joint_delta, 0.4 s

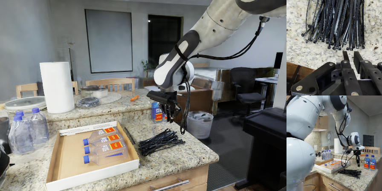R joints -2 26 0 -107 -9 136 81, 651 -42 98, 6 -11 -99, 97 26 3, 15. Camera 10 431 438, 87 -43 -25, -44 -90 -1

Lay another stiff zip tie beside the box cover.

R496477487474519484549501
